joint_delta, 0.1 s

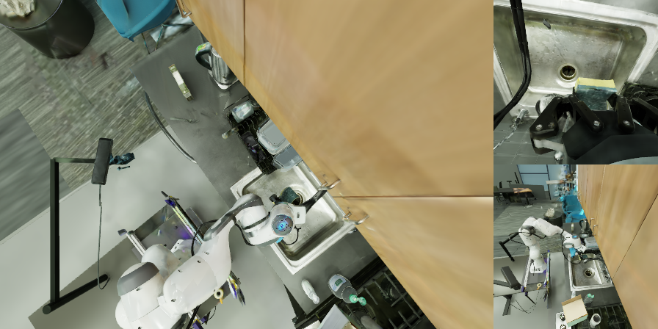R joints 3 -6 -18 -139 4 145 -18, 515 -128 275, 22 1 -98, 2 100 1, 62. Camera 414 11 1367, 10 10 -99, 73 -69 1

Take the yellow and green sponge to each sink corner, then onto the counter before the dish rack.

R483562459583577460267460
